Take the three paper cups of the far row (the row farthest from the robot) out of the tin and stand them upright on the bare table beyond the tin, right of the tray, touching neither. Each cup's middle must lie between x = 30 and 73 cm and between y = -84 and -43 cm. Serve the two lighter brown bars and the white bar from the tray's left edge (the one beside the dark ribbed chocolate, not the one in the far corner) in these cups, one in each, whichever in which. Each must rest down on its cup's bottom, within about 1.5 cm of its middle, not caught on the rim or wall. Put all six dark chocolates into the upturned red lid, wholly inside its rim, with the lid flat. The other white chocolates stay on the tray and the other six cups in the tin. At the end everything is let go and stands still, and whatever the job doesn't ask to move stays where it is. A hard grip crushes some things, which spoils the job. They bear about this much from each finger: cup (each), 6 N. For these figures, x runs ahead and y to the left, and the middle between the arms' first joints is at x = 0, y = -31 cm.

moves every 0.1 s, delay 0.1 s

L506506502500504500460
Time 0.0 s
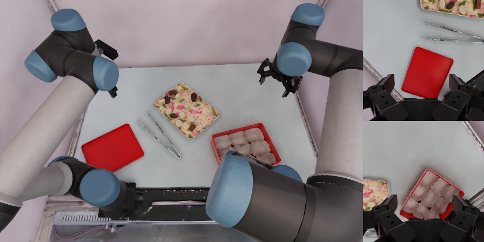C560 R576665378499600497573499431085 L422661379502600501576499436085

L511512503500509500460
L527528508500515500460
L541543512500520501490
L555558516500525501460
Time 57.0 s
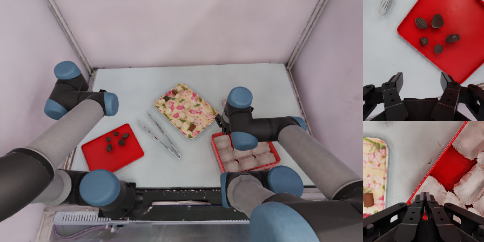C560 R537717359497599510574508434002 L397707379500600500466499406059

R496500487
R498500494
R499500497
hold
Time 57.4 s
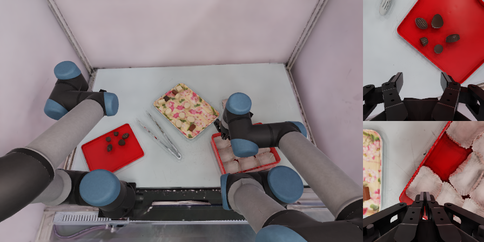C560 R536717356498599510574508433002 L397707379500600500466499406059

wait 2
R500507501
R500514501
R500526501
R500537501
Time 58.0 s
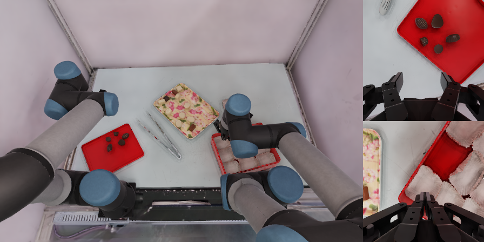C560 R536720356498599510574509433002 L397707379500600500466499406059

R500543501
R500545501
R500539500
R500532500
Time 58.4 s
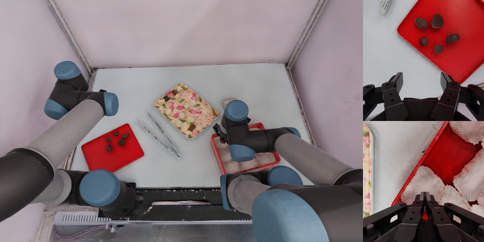C560 R536730356498599510574509433002 L397707379500600500466499406059

R500522499
R501514499
R501508499500501500514
R502504499500501500514
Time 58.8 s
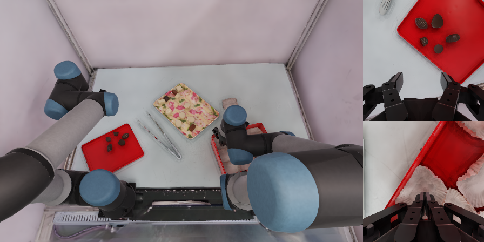C560 R536734356498599510574509433002 L397707379500600500466499406059

R502503499500501500514
R502502499500500500514
R502501499
hold
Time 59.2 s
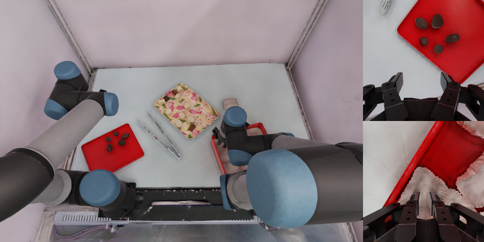C560 R536735355498599510573508433016 L397707379500600500466499406059

hold
hold
hold
R501500501500501500508
R500500501500501500508
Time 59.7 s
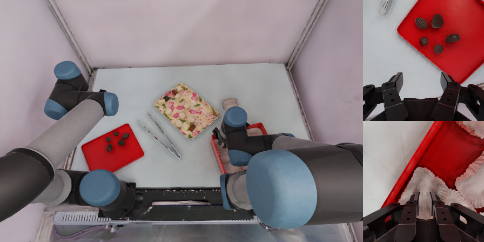C560 R536735355498599510574508433016 L397707379500600500466499406059

R500500501500501500508
R500500500500500500508
hold
hold
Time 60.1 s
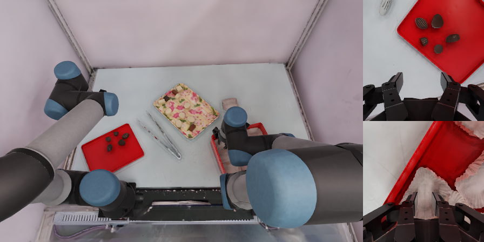C560 R536735355498599510573508432024 L397707379500600500466499406059

R501496501
R503492501
R503480501
R502470501
R501457501
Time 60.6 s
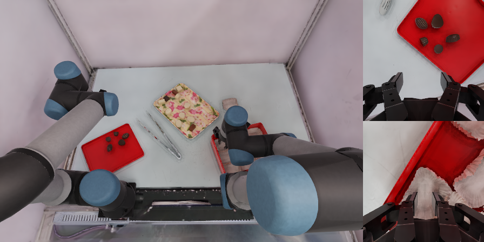C560 R537731355498600510573508433024 L397707379500600500466499406059

R500448501
R500449501
R500452501
R500465501
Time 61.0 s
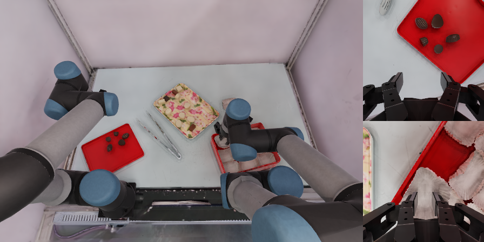C560 R537721355498600510573508433024 L397707379500600500466499406059

R500477501
R500487501
R500493501
R500496501
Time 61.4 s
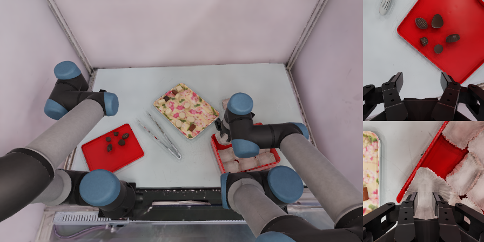C560 R537716355498600510573508433024 L397707379500600500466499406059

R500497501
R499498501
hold
hold
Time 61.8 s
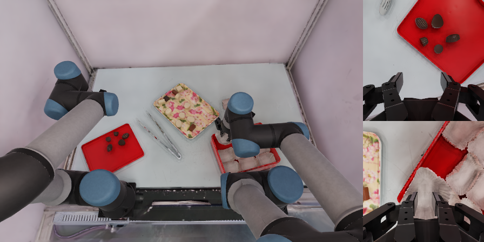C560 R537715356498599510573508433024 L397707379500600500466499406059

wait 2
R503500506
R507500514
R518500534
R527500552
R537501570
